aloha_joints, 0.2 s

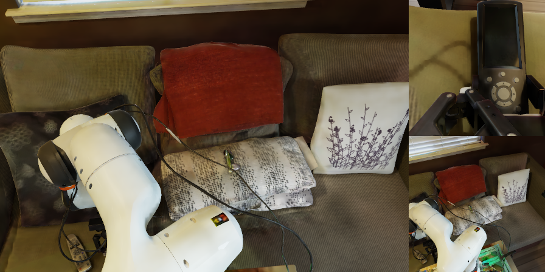R joints 31 80 -1 -91 25 128 3, 277 229 38, -70 -5 -71, -7 100 0, 57. Camera -208 -32 1260, 64 -6 -77, -9 -100 0
[0.542, 1.404, -0.026, -1.595, 0.436, 2.233, 0.057, 0.65]

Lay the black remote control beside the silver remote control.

[0.542, 1.404, -0.026, -1.595, 0.436, 2.233, 0.057, 0.28]
